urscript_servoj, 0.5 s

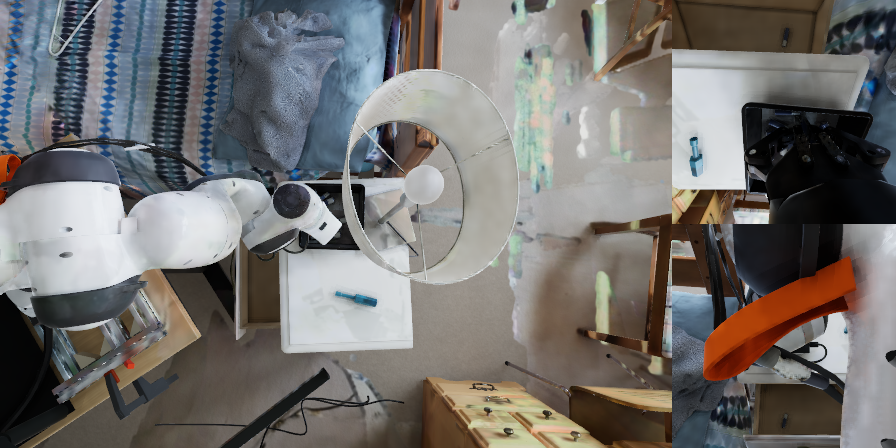R joints -30 49 5 -117 -25 171 28, 536 -203 97, 9 -3 -100, 49 87 2, 9. Camera 501 -345 1230, 6 9 -99, 84 -54 0
servoj([-0.5216, 0.8589, 0.0895, -2.0379, -0.4443, 2.9908, 0.4909])
rq_move(228)

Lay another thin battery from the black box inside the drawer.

servoj([-0.5770, 0.7078, 0.1498, -2.1460, -0.4407, 2.9313, 0.4835])
rq_move(255)
